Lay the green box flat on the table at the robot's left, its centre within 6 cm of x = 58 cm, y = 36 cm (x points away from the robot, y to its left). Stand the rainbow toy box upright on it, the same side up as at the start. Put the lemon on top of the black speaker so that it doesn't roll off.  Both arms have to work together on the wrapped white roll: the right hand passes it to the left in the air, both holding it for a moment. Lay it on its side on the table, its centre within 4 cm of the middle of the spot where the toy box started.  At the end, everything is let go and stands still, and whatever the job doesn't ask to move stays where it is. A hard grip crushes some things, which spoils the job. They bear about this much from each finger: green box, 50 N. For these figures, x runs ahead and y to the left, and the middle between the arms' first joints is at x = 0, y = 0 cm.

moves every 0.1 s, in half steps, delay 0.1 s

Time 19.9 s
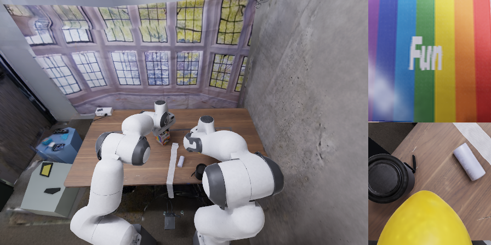C549 R531731393500600500434500575057e542614295 L467748439503600495568501573033e440644337

L509518479530502528500
L502524482531500529500
L490518490529500526500
L480510497526500523500
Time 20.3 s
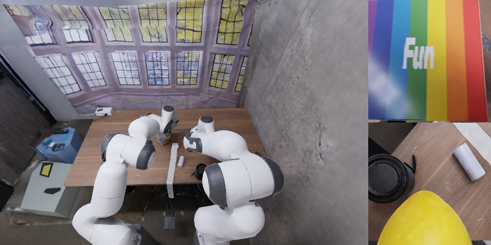C549 R531731393500600500434500575057e542614295 L470751438488599509568502573034e446643334

L475494506523502518500
L472484513519502516500
L474474511517500513500
L475466510515500511500
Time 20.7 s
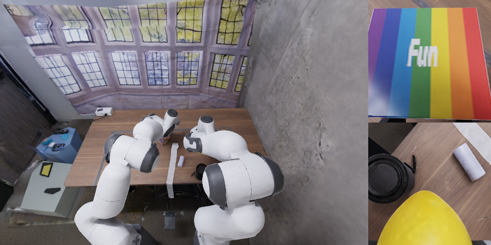C549 R531731393500600500434500575057e542614295 L468751439478596518568502573034e450643332

L479460508514500510500
L482454506512502506500
L481450508512502506500
L479448508512502506500
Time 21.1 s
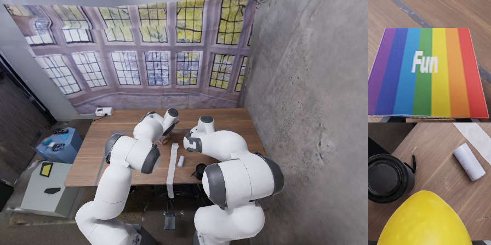C549 R531731393500600500434500575057e542614295 L465747441473594523568502573034e451642330

L471448508510500507500
L466448507510500507500
L456454504506500505500
L448460500
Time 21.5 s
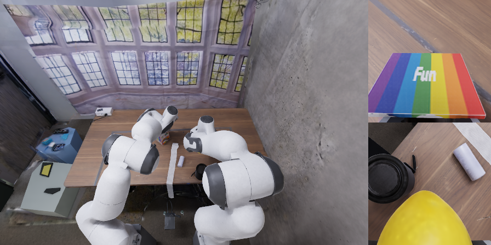C549 R531731393500600500434500575057e542614295 L462740444470591528568500573034e450640329

L440468499
L433476496
L448484493
L466490490
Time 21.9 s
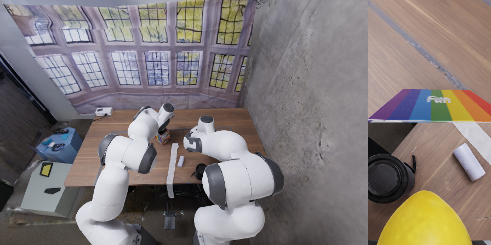C549 R531731393500600500434500575057e542614295 L454735446468591528567500574034e448638328

L496502471
L518512450498506497500
L529524440497504495500
L531534436498504494500
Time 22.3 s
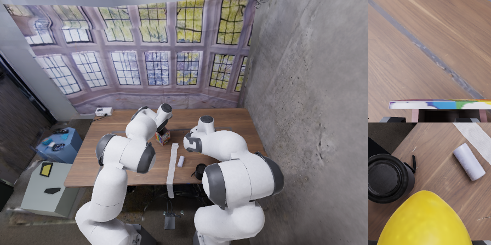C549 R531731393500600500434500575057e542614295 L453736444468591527568502574034e447637327

L525544443500502493500
L518550450499500491500
L510536466500500493500
L506520481501498494500
